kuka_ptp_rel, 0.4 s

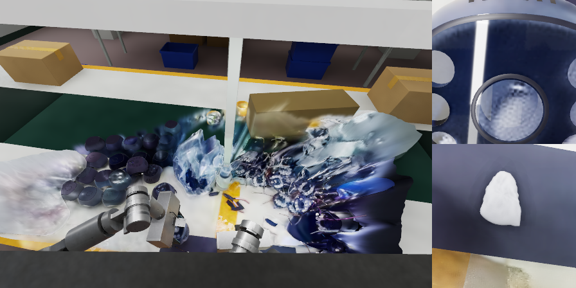R joints 103 -115 27 82 -5 -107 -120, 232 -75 100, 10 1 -99, 6 -100 0, 65. L joints -99 -89 156 -107 -14 99 23, 286 144 95, -1 -21 -98, -100 5 0, 77. Torso joints 65. Base. Camera 73 0 808, 66 1 -75, 1 -100 0

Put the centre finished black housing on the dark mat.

R: GRIP(64.3)
L: PTP_REL {A1 4.72, A2 0.96, A3 0.98, A4 1.45, A5 1.44, A6 -2.38, A7 15.46}
L: GRIP(71.4)
